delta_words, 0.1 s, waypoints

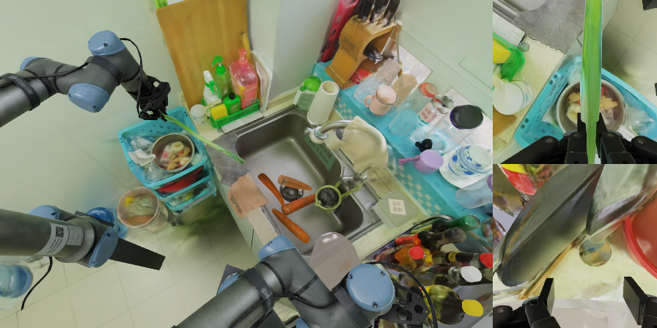R 345 769 -35, 42 90 -14, -31 0 -95, 65. L -290 716 547, 19 98 3, -47 12 -88, 10. Camera 945, 0 89 45, 100 0 0

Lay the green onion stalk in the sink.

R right 0 tipaway 0 close 1 L right 193 down 61 away 15 tipnear 3 cw 14 tipleft 2 close 10
